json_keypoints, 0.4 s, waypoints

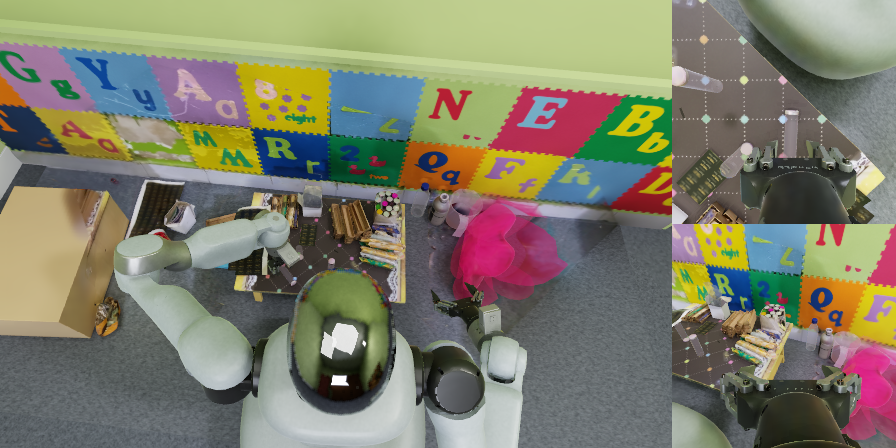R 299 -323 214, 78 22 -58, 27 -96 1, 102. L 402 185 34, -2 -2 -100, -67 74 0, 46. Camera -116 13 1342, 48 0 -88, 3 -100 2
{"right": {"points": [205.1, -348.6, 283.9, 282.4, -264.0, 213.4, 315.7, -381.1, 214.6]}, "left": {"points": [404.3, 186.8, 153.7, 379.8, 209.3, 33.7, 423.9, 160.2, 33.7]}}

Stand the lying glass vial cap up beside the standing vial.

{"left": {"points": [367.1, 154.2, 143.5, 362.5, 198.0, 26.2, 409.5, 143.4, 26.1]}}
